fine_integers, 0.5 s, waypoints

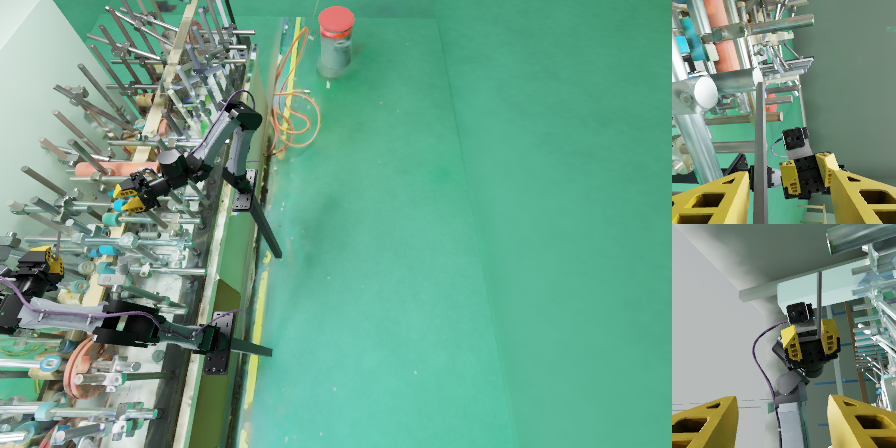R 247 -57 1217, 76 62 21, -2 34 -94, 41. L 373 121 1238, 10 -97 -20, -15 -21 97, 37. Camera -406 389 2034, 1 -42 -91, -100 -2 0
24693,-5720,121724,-11471,7565,-5059,4079,37282,12084,123824,17748,-646,1992,3739

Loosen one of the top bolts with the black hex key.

24423,-5772,121951,-11340,7516,-4927,4029,32059,7259,126069,17338,1510,-1904,2748
